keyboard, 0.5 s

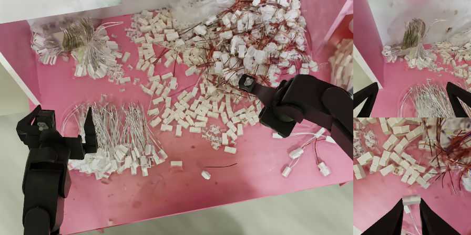R 199 1007 344, -17 98 9, 51 1 86, 23. L -223 935 333, 5 34 94, 100 0 -5, 99. Camera 1053, 0 95 33, 100 0 0

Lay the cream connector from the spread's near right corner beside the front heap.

R> a41 r17 s48 e2 x3
